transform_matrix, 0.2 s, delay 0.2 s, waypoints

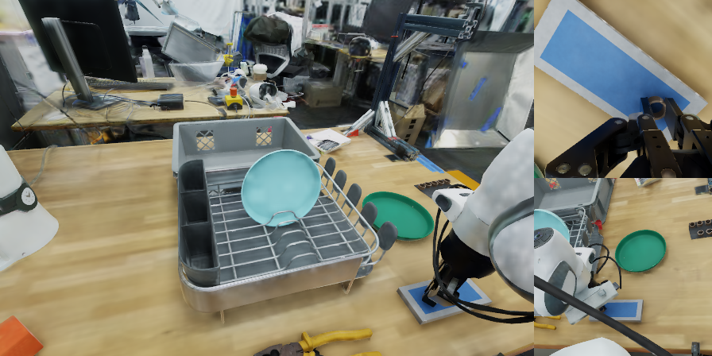R 317 154 32, 3 1 -100, -63 77 -2, 18. Camera 125 539 480, 79 -20 -58, -21 -98 5
matrix: -0.774 -0.632 0.033 0.317 -0.632 0.775 0.007 0.154 -0.030 -0.015 -0.999 0.032; gripper: 0.018

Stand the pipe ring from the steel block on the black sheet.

matrix: -0.783 -0.622 0.003 0.317 -0.622 0.783 0.000 0.135 -0.003 -0.002 -1.000 0.027; gripper: 0.000
